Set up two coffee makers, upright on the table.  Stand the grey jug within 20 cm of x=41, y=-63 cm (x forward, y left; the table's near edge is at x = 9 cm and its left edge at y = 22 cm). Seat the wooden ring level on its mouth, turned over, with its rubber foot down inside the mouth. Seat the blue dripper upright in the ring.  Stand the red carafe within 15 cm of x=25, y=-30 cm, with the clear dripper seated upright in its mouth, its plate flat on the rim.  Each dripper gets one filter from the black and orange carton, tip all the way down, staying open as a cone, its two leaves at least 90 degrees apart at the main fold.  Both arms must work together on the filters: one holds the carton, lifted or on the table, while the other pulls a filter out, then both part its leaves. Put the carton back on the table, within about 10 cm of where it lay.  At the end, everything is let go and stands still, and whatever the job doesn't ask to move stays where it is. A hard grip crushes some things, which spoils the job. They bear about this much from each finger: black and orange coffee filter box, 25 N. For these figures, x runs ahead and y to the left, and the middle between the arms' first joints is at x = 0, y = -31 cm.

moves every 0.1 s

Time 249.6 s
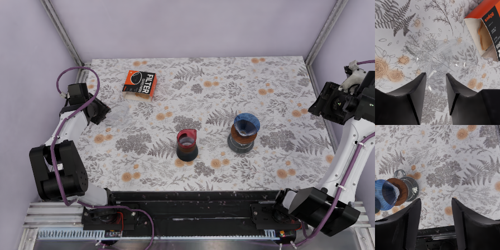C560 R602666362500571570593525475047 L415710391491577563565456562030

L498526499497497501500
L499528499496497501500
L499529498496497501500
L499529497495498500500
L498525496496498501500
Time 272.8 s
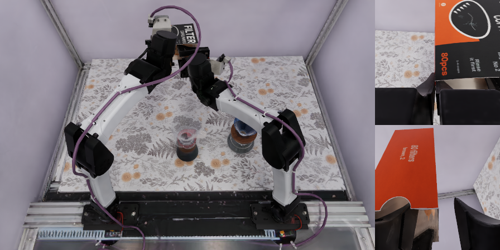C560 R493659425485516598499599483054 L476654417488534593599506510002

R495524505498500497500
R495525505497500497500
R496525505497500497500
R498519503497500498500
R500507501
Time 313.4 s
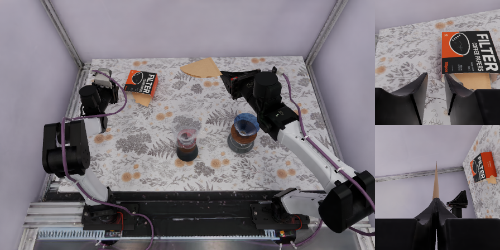C560 R528651393465519592505598482000 L422698420514518597598508484026

L508427496493504499500
L508429493492504499500
L510428492492504499500
L515427489492506500500
L521428487491507500500
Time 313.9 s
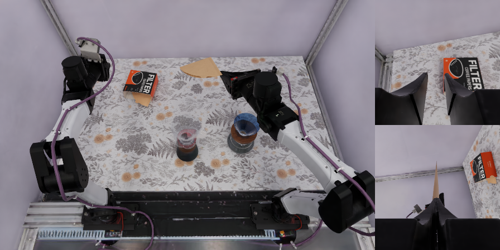C560 R528651393465519592505598482000 L422666422516519597598508483026

L541439481490514501494
L557450475489520502494
L574472469487526503491
L583487466486530503495
L586498466486531504492
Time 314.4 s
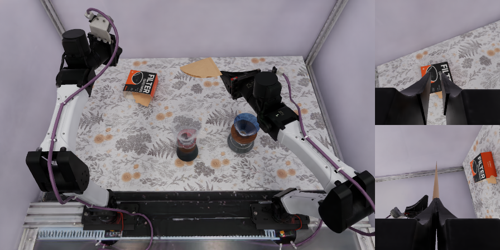C560 R528651393465519592505598482000 L441647417534524591592508463017

L587504467486532504495
L586506470487532504494
L585507470487532504500
L584505468488532504500
L583502467489532504500
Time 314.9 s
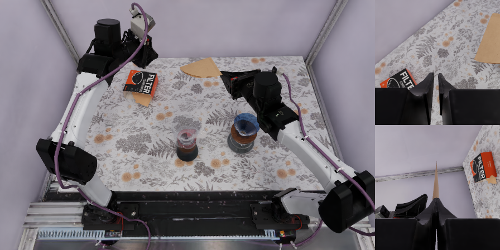C560 R528651393465519592505598482000 L477646408566537565569505428008

L571495468491529504495
L559489471491525504495
L534492477493517503500
L516498481494510502500
L503508482493506502500
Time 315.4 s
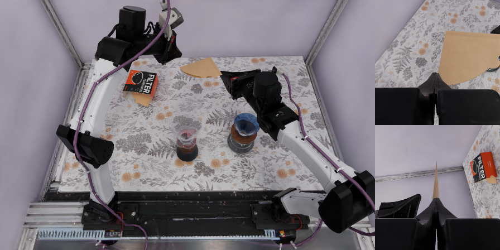C560 R528651393465519592505598482000 L495642404577542548552503414000

L502505485495505501500
L503502488497505501500
L503501489497504500500
L503499491498504500500
L503497494
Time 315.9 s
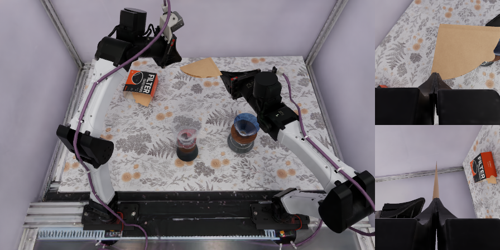C560 R528651393465519592505598482000 L495644401578545544549500413000

L502496496
L502498499
L502501501
hold
L501501502
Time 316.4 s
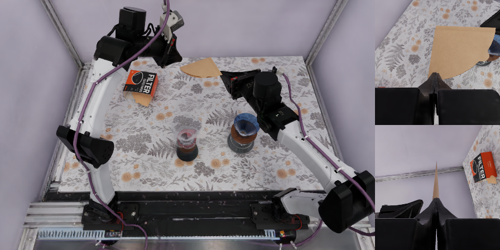C560 R528651393465519592505598482000 L495643400579544543548500412000

L500501502
hold
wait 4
L505509503
L512518505500501501500
L516527506500502501500
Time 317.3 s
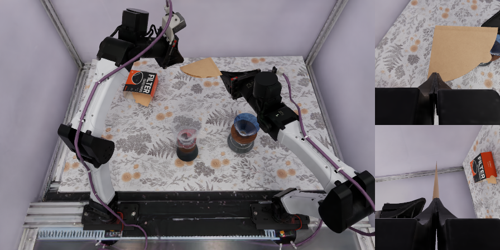C560 R528651393465519592505598482000 L497646400579545541546499411000

L517529506500502501500
L512526506
L507521504503500500500
L505517501504499499500
L505511497506498498500
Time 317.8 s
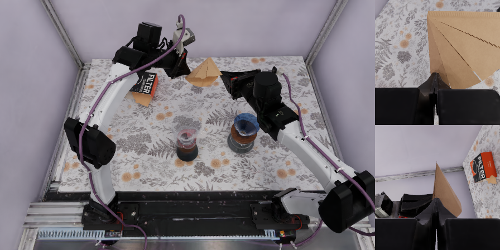C560 R528651393465519592505598482000 L502660402579549536544495410000

L507503494507498497500
L510496494508498497500
L507490497508498496500
L507492497506497497500
L505494497504497497500
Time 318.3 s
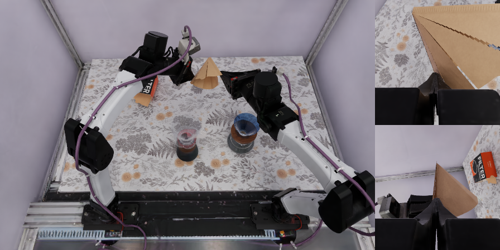C560 R528651393465519592505598482000 L506666400580548537543498410000

L505494496504497498500
L504493495503497498500
L503493496503497498500
L503493496503497497500
L504493495503497497500
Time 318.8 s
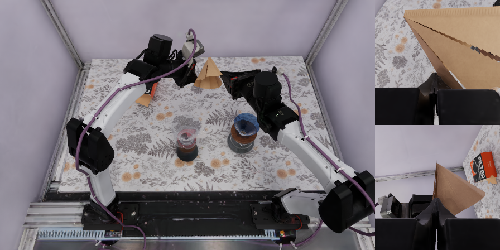C560 R528651393465519592505598482000 L509668399580548537543499410000

L504494494503497497500
L503491494503497498500
L502490494502498498500
L501489494502499497500
L501489493501499497500
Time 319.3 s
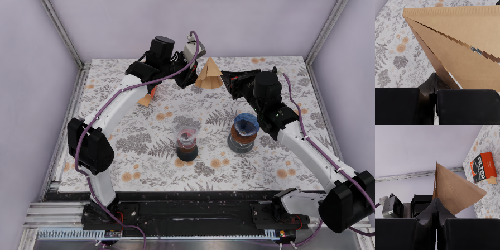C560 R528651393465519592505598482000 L510669399579548539544500410000

L501489493501499497500
L501489493501499497500
L501489494502500497500
L501490494
R499502501 L502492496
